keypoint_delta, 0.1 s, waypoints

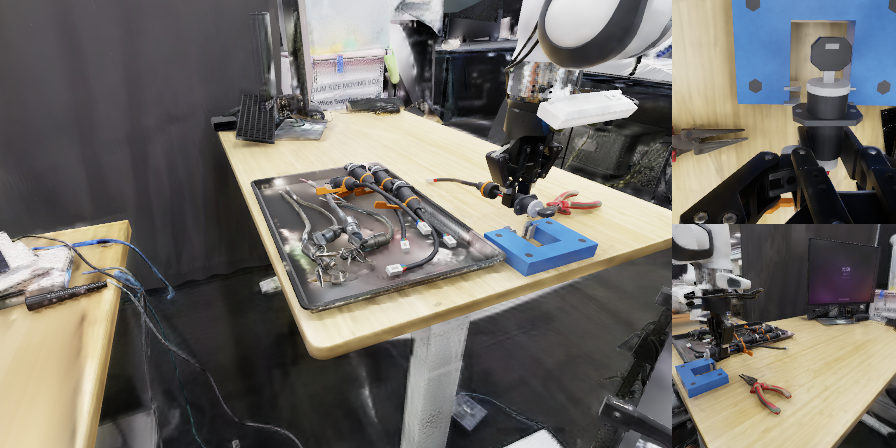R 299 276 581, 2 100 0, -94 2 -35, 27. Camera 346, -1 48 88, 100 3 0

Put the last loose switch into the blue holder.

R500509498475501491526500509
